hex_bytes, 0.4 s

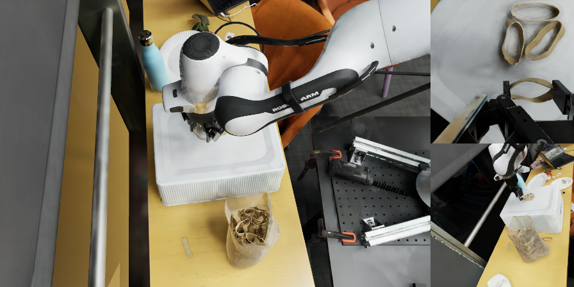R -35 809 443, -3 100 1, 81 3 -59, 52. Camera 1009, 0 89 45, 100 0 0

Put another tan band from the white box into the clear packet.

7219DE74381D7C9A8CDDA
